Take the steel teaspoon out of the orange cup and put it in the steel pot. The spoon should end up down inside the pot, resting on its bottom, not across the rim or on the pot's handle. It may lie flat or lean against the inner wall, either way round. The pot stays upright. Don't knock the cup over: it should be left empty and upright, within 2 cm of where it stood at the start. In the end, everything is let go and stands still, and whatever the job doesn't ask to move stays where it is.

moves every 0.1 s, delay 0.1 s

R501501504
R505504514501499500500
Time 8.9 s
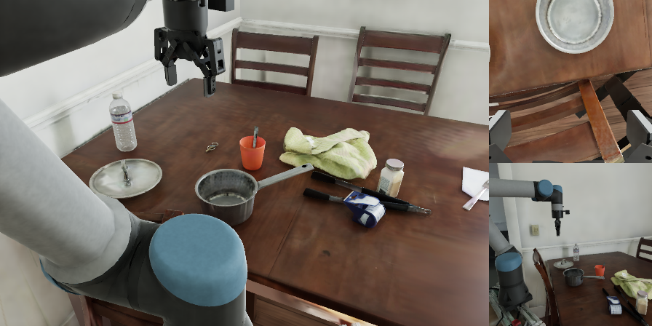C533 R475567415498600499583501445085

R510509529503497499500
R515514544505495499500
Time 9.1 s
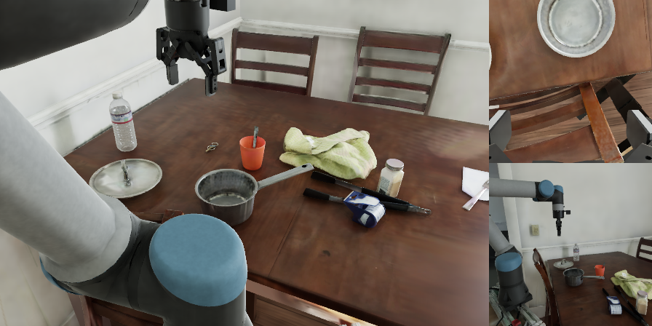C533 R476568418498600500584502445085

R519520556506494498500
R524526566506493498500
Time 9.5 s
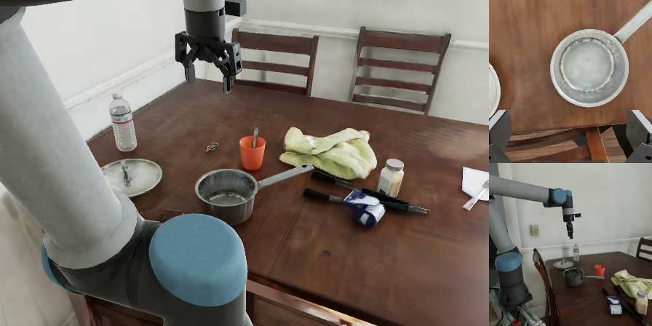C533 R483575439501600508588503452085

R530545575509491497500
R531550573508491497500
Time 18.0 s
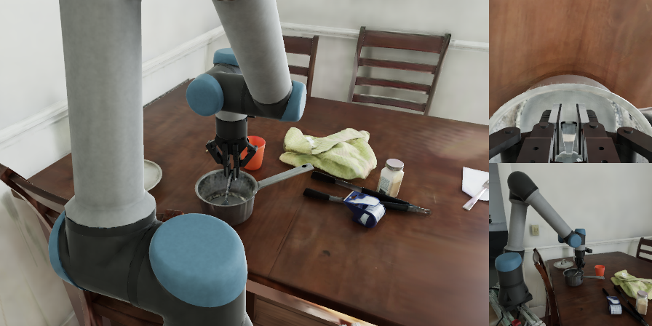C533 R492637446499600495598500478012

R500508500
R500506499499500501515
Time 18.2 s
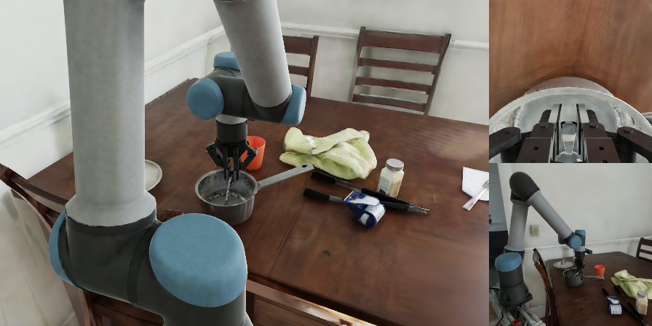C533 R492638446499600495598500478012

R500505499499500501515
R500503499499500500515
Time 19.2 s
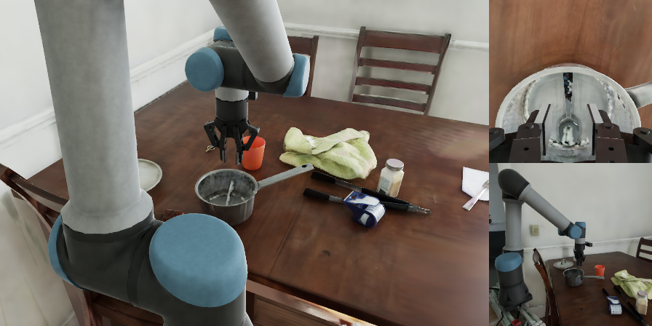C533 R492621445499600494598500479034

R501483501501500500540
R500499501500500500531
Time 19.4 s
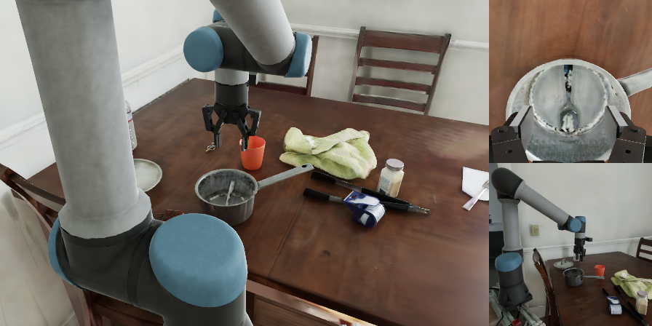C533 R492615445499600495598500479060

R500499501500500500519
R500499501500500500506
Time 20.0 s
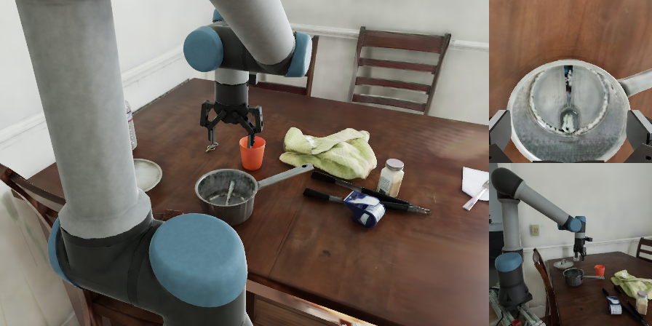C533 R492615446499600495598500479085

hold
hold
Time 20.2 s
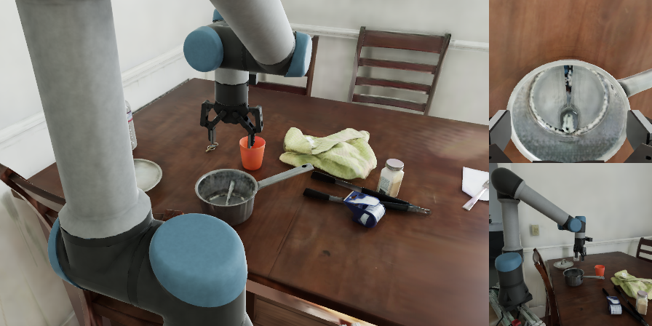C533 R492615446499600495598500479085

hold
hold
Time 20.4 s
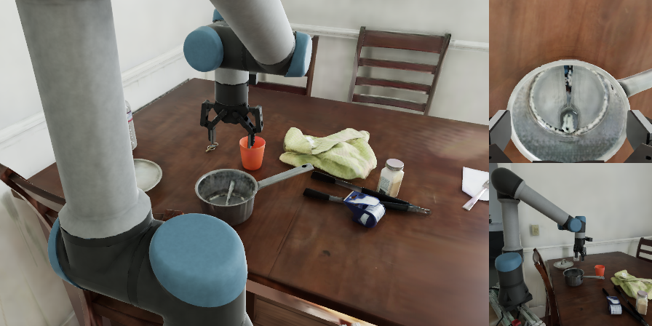C533 R492615446499600495598500479085

hold
hold
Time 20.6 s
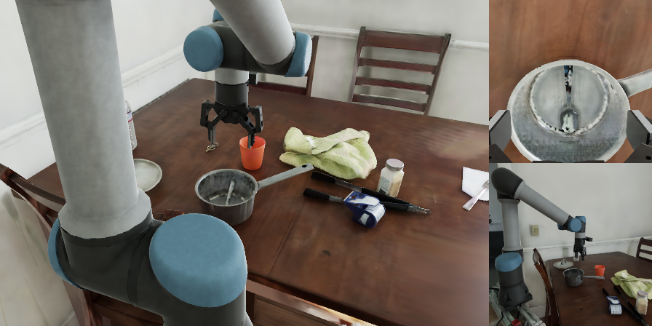C533 R492614446499600495598500479085

hold
hold
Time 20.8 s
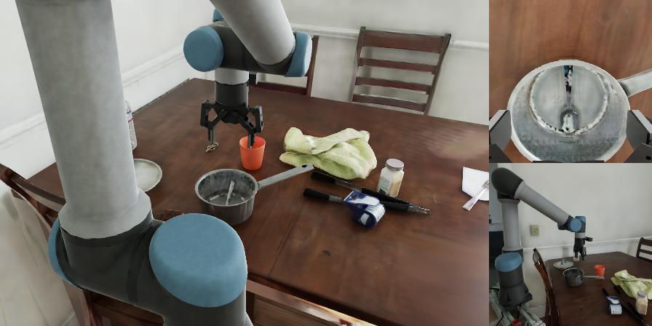C533 R492614446499600495598500479085

hold
hold
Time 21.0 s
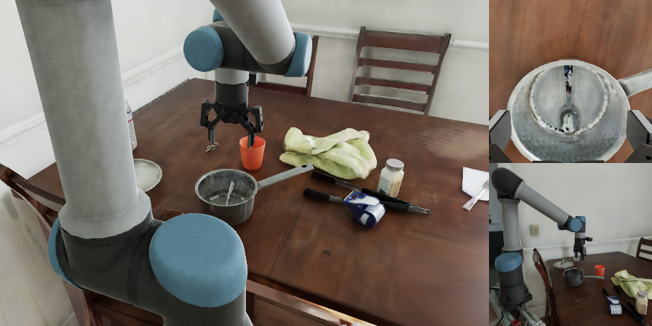C533 R492614446499600495598500479085

done
